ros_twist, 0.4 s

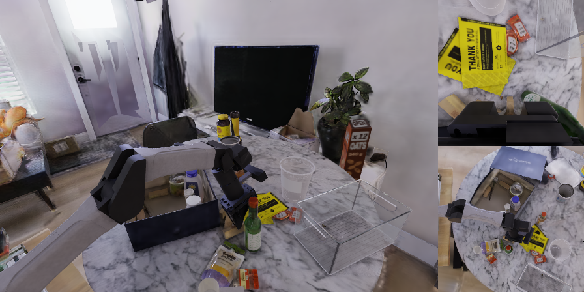R 515 -147 37, 18 -36 -92, -42 -87 26, 12. Camera 131 -427 554, 67 58 -45, 63 -78 -6

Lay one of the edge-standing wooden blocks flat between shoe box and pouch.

twist: {linear: {x: 0.000, y: -0.001, z: 0.002}, angular: {x: 0.00, y: 0.00, z: 0.00}}
gripper: {position: 0.000}
